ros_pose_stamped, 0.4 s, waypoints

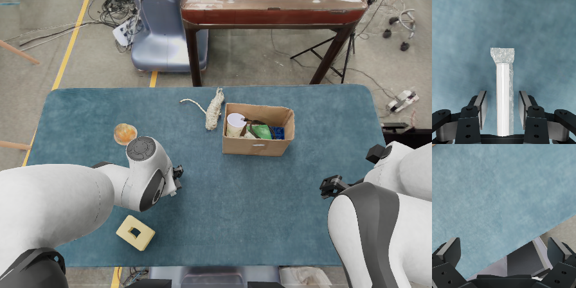R 322 -325 304, 0 0 -100, -53 -85 0, 85. L 440 149 19, 0 0 -100, -41 91 -1, 32. Camera 235 -34 863, 39 1 -92, 2 -100 -1
right_pose: {position: {x: 0.3222, y: -0.3247, z: 0.3040}, orientation: {x: -0.962, y: 0.275, z: 0.000, w: 0.002}}
right_gripper: {position: 0.0849}
left_pose: {position: {x: 0.4402, y: 0.1493, z: 0.0191}, orientation: {x: -0.211, y: 0.978, z: -0.003, w: 0.002}}
left_gripper: {position: 0.0320}

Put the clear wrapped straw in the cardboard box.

right_pose: {position: {x: 0.3221, y: -0.3249, z: 0.3039}, orientation: {x: -0.962, y: 0.274, z: 0.000, w: 0.002}}
right_gripper: {position: 0.0850}
left_pose: {position: {x: 0.4412, y: 0.1492, z: 0.0197}, orientation: {x: -0.211, y: 0.978, z: -0.002, w: 0.001}}
left_gripper: {position: 0.0118}
